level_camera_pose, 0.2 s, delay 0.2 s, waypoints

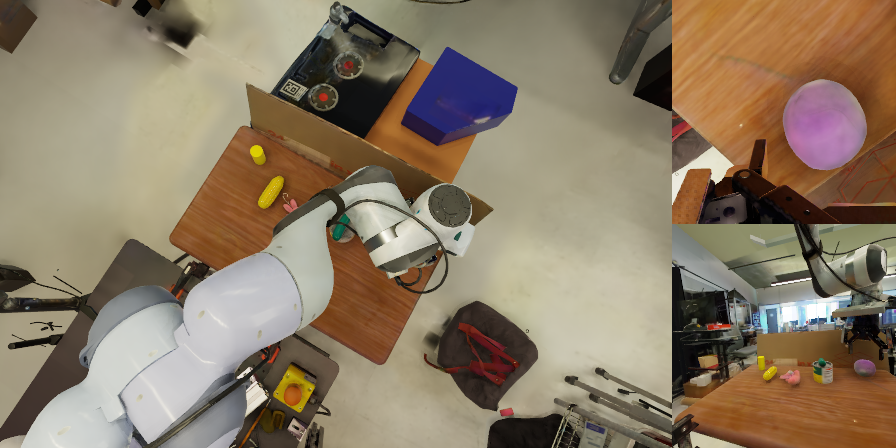R 182 988 144, 0 100 1, -34 -1 94, 88. Camera 1056, 1 98 17, 100 -1 0
R546747286500600501466499594088

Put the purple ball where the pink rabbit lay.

R545747286500600500466500594088
